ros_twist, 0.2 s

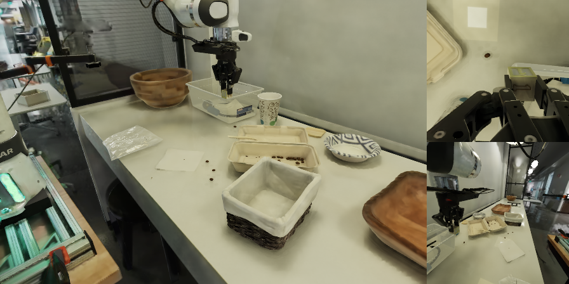R 700 10 144, -1 0 -100, 5 100 0, 30. Camera 31 -670 413, 58 67 -45, 74 -67 -5

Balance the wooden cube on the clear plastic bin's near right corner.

twist: {linear: {x: -0.006, y: 0.002, z: -0.004}, angular: {x: 0.00, y: 0.00, z: 0.00}}
gripper: {position: 0.000}
